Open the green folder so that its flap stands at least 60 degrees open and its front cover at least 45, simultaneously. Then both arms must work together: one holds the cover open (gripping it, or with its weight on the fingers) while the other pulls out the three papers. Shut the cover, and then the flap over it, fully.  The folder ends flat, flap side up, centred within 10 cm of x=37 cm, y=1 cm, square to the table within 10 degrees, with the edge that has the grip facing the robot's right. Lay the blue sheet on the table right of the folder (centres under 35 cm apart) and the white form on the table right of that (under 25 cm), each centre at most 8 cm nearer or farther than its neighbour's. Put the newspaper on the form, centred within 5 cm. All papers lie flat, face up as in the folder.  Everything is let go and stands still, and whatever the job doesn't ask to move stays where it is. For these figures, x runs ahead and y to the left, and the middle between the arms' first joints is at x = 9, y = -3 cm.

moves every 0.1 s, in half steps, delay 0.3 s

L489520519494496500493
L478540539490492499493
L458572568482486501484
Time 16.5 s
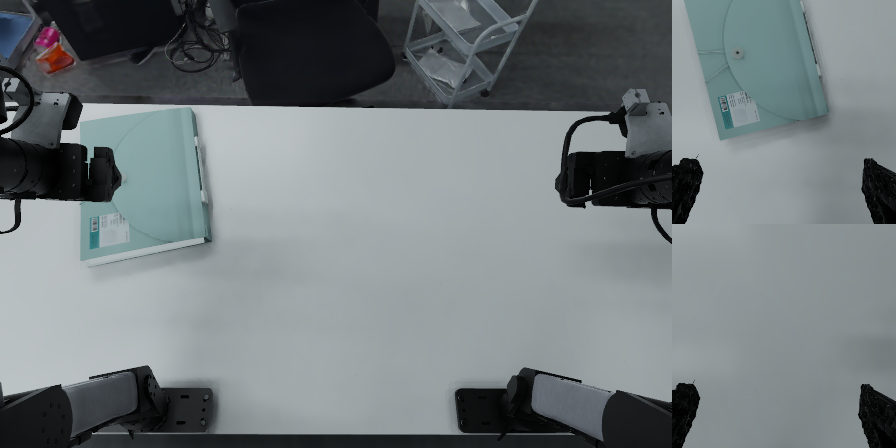C564 R596627327502588547600498500094 L417630326501589545600500498094

L445594589478482501488
L432604600476476503482
L428604604478474503488
L428594606480474505482
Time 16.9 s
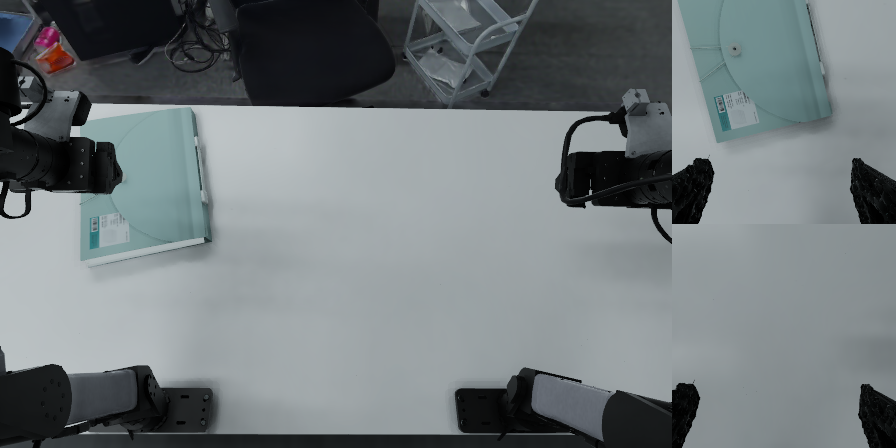C564 R596627327502588547600498500094 L415640334501593536600498501076

L426580610486474507488
L428580606484474507480
L428588596480472507486
L440602571484478505493
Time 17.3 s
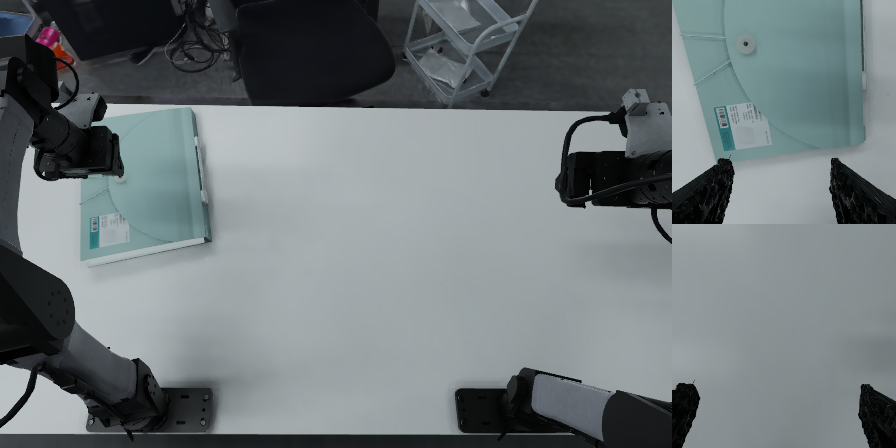C564 R596627327502588547600498500094 L407658347499598520600499510055

L451612543488484503500
L467590514494490504500
L475572511498492504500
L482546505498494504500
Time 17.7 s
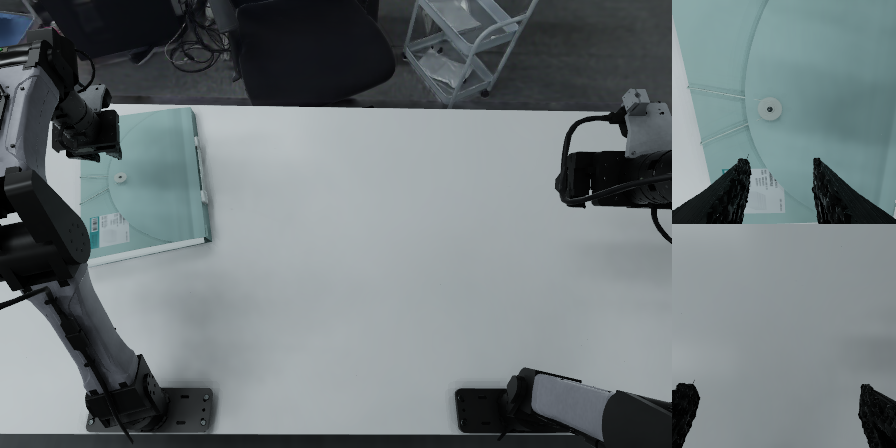C564 R596627327502588547600498500094 L398677364496599510598502520038

L486530505
L486520499
L488520493496496502500
L490520491494496500500
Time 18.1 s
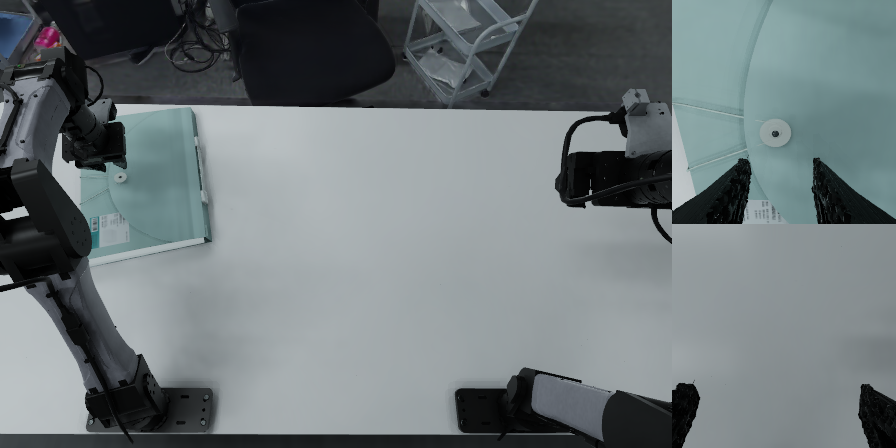C564 R596627327502588547600498500094 L396683366494599511598503521038

L491520489494496500500
L490516491494496500500
L494512492
L498506494
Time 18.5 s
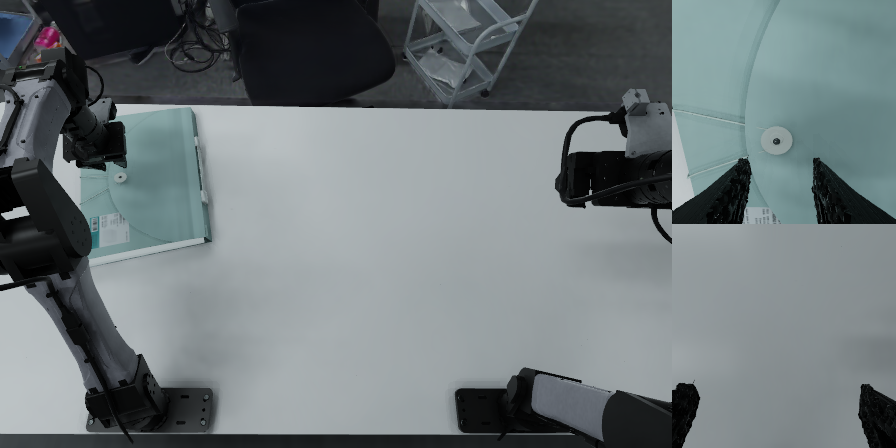C564 R596627327502588547600498500094 L395684366494599511598503522038

L502502496
L502500496
hold
L500514498
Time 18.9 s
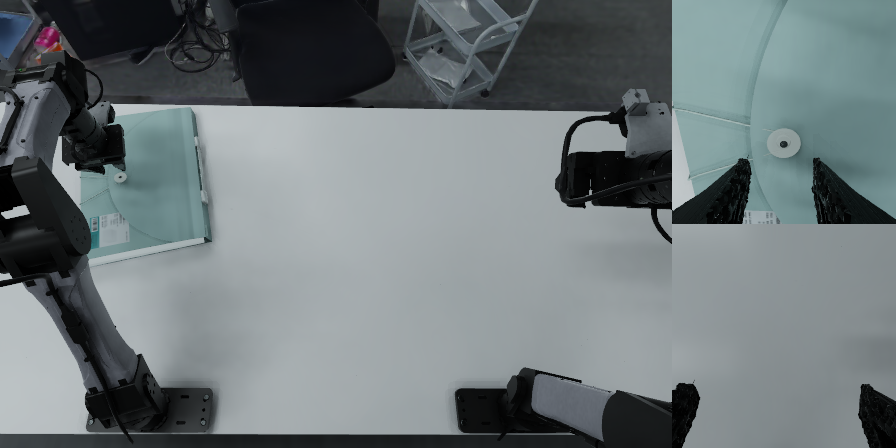C564 R596627327502588547600498500094 L394686365494599510597504523038

L500530498
L500540498
L498540504
L495534512506500502500
L495530516506500502500
L495518516506500502500
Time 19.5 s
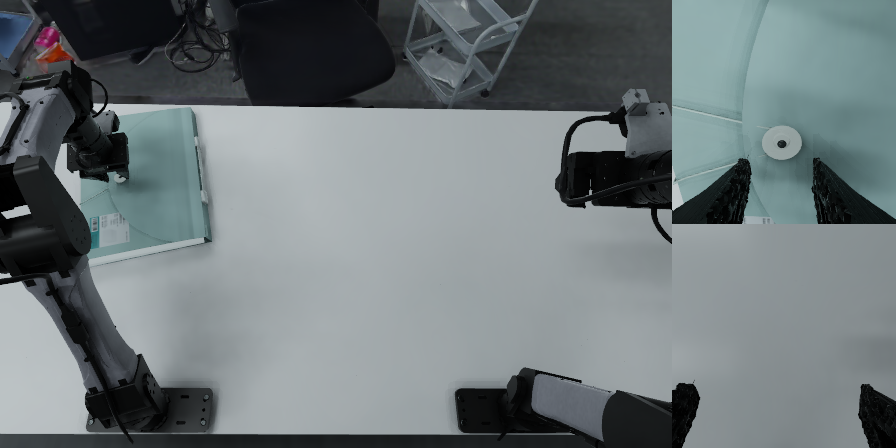C564 R596627327502588547600498500094 L395691363495600506597504523038

L495514514506500502500
L495514514506500502500
L495514514506500502500
L495514514506500502500
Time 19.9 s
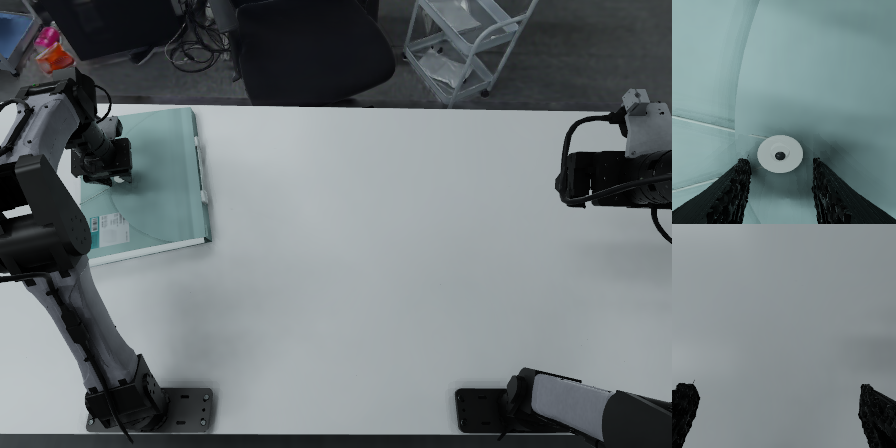C564 R596627327502588547600498500094 L395693363495600506597504523038

L495514514506500502500
L495514514506500502500
L495514514506500502500
L493514514506500502500
L495514514506500502500
L495514514506500502500
L495514514506500502462
L495514514506500502462
L493514512504500502478
L495514512504502502478
L495514512504502502478
L495514512
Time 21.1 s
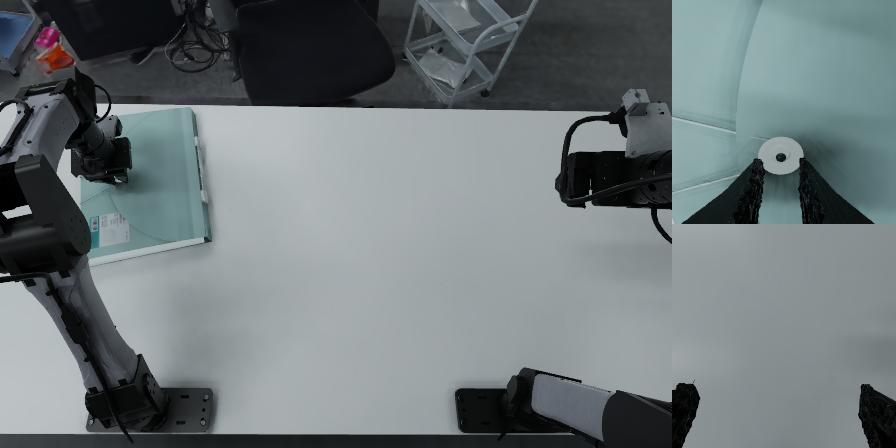C564 R596627327502588547600498500094 L395693363494600507597504523023

L495514512
L495514512
L495514512
L495514512
L495514512
L495514512
L495514512
L495514512
L495514512
L495514512
L495514512
L495514512
L512506501
L529498492
L570498472504508502490
L605494454500510500490
L641494444498516500490
L662494441498518498490
L664496437498518498490
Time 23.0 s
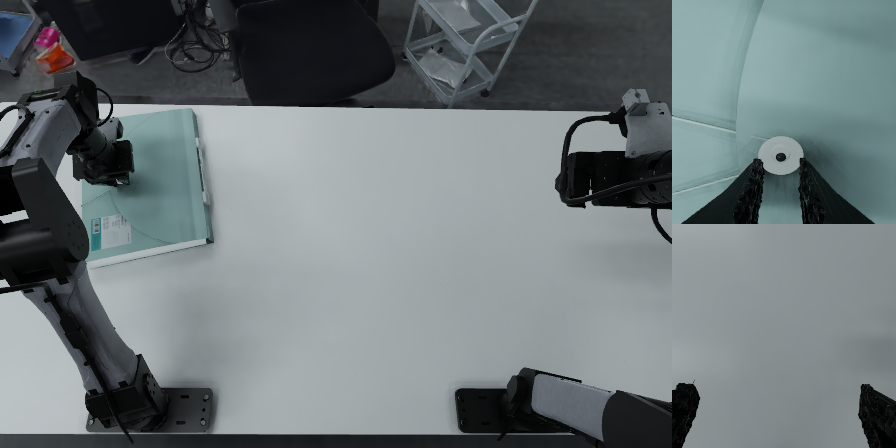C564 R596627327502588547600498500094 L399693360493599511597505523024

L658494433498516498490
L654494433498514496490
L654494431498514496490
L654494429496512494490
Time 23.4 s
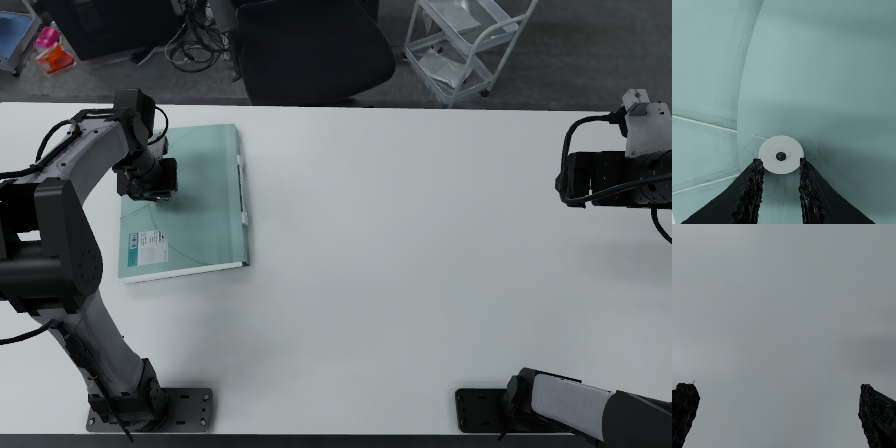C564 R596627327502588547600498500094 L420693353492599511599507514024

L654494427496512494490
L648494426496510494490
L641494424494508494490
L620494431494506494490
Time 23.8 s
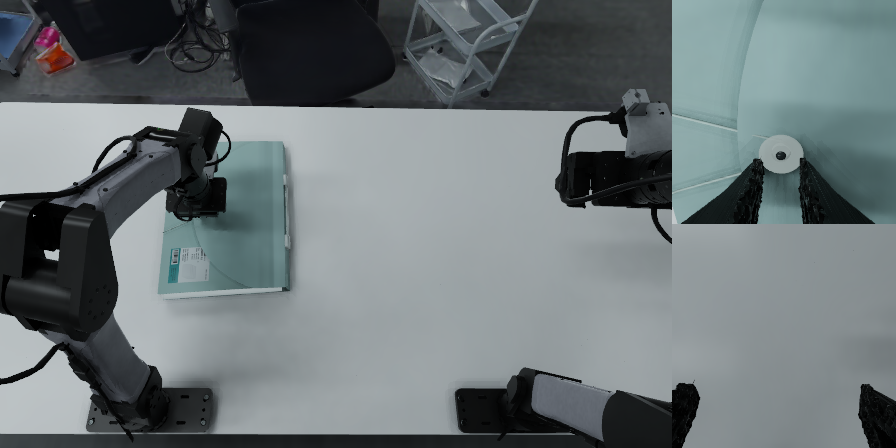C564 R596627327502588547600498500094 L447693343491599513600508504024

L600494436492504494490
L571494448492502494490
L553494457490500495490
L538484468492500506490
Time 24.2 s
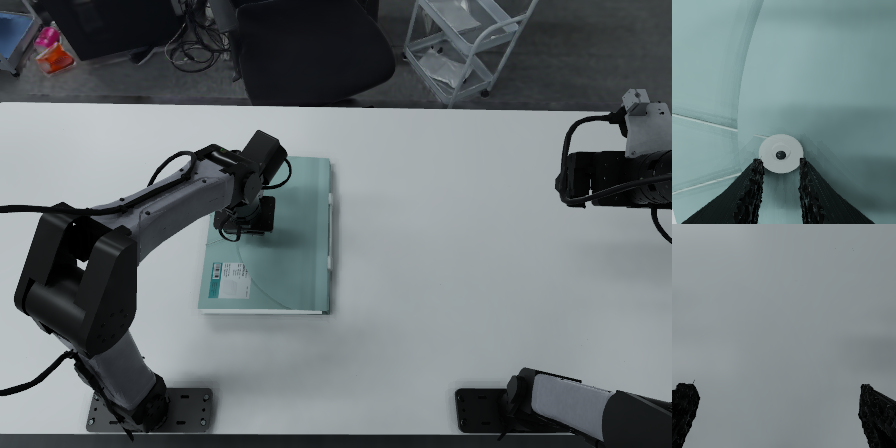C564 R596627327502588547600498500094 L467693335493599515600508497024

L530472474491500516490
L529454478492500530490
L521440479494500540490
L513432479493500548490
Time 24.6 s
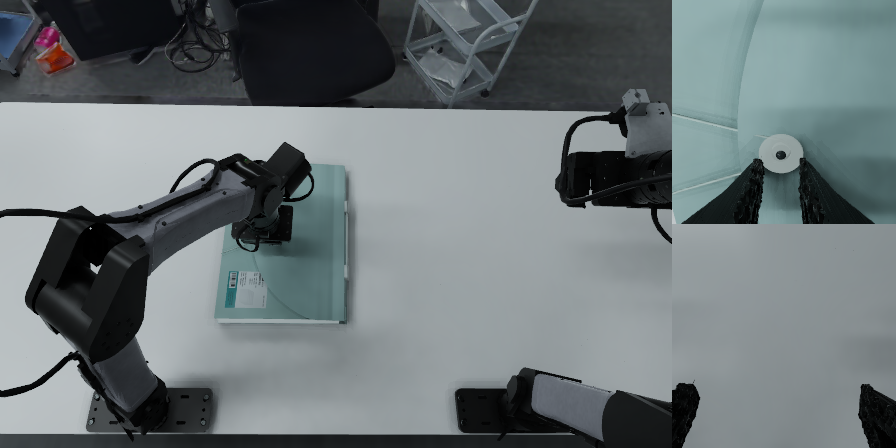C564 R596627327502588547600498500094 L473692332491599515600509498023

L507428478495500552490
L497436478495500546490
L489444477496498540490
L479458477496498528490
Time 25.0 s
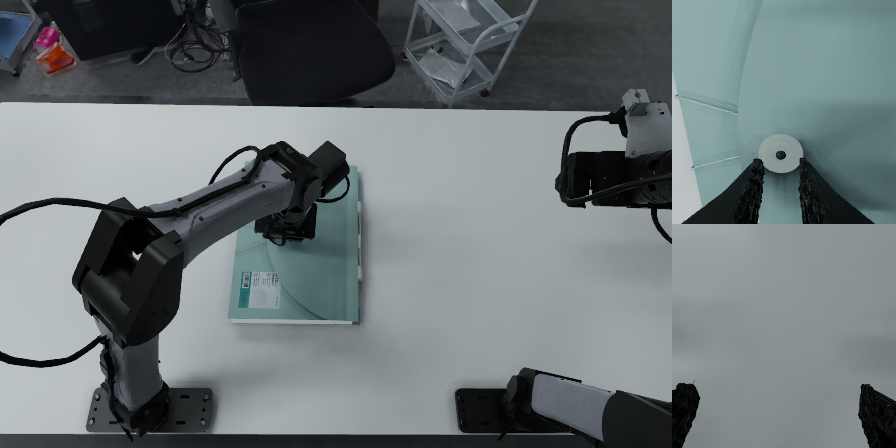C564 R596627327502588547600498500094 L479687333477596514597524497023

L475466479495498522490
L473472478495498518490
L475474481495500516490
L477474483495502516490
